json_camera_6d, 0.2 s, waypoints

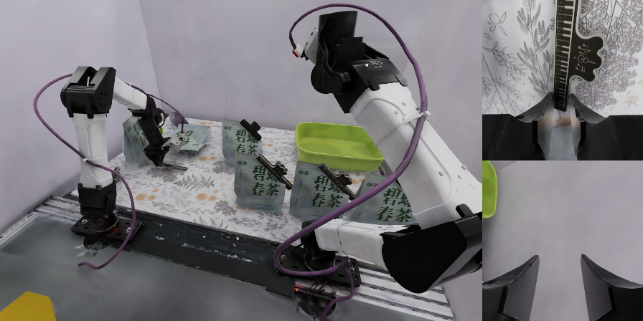R 291 -194 518, 62 -38 68, 32 -66 -67, 48. L -339 7 970, 26 82 50, -21 56 -80, 19. Camera 576, -1 -82 -57
{"right": {"position": [0.291, -0.194, 0.518], "rotation": [-0.711, -0.641, 0.290, 0.325, -0.664, -0.673], "gripper": 0.048}, "left": {"position": [-0.339, 0.007, 0.970], "rotation": [0.941, -0.106, -0.321, -0.211, 0.558, -0.803], "gripper": 0.019}}

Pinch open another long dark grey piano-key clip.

{"right": {"position": [0.289, -0.195, 0.520], "rotation": [-0.713, -0.637, 0.293, 0.323, -0.670, -0.669], "gripper": 0.049}, "left": {"position": [-0.338, 0.004, 0.961], "rotation": [0.942, -0.116, -0.314, -0.205, 0.541, -0.816], "gripper": 0.000}}
